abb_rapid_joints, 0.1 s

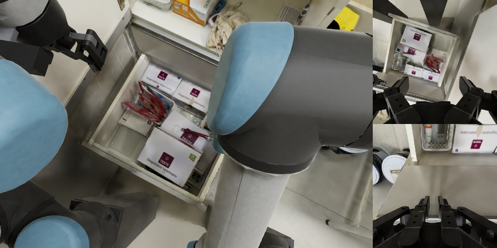R joints -177 -49 134 -202 -100 198, 510 -117 -60, 46 -16 -88, 31 95 -1, 15. L joints -204 -117 113 -86 -90 157, 327 229 341, 0 0 -100, 2 100 0, 79. Camera 151 2 758, 23 4 -97, 17 -99 0
T_ROB_R: MoveAbsJ [-177.1,-49.2,133.7,-201.7,-100.1,198.0], vmax, fine, tool0;
T_ROB_R: g_MoveTo 15.0;
T_ROB_L: MoveAbsJ [-204.3,-117.1,112.8,-85.9,-89.9,156.5], vmax, fine, tool0;
T_ROB_L: g_MoveTo 79.5;

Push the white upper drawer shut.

T_ROB_R: MoveAbsJ [-176.0,-53.1,136.8,-201.8,-100.9,199.5], vmax, fine, tool0;
T_ROB_R: g_MoveTo 25.0;
T_ROB_L: g_MoveTo 79.8;
